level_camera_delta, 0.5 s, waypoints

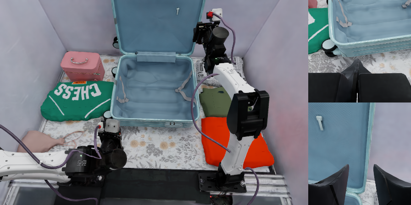R 220 518 713, -13 -7 99, 99 -1 13, 45. L -136 672 273, 16 24 96, 99 1 -17, 0. Camera 847, 1 86 51, 100 -1 0

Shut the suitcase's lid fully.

R500468502510501502499 L500500500500500500500
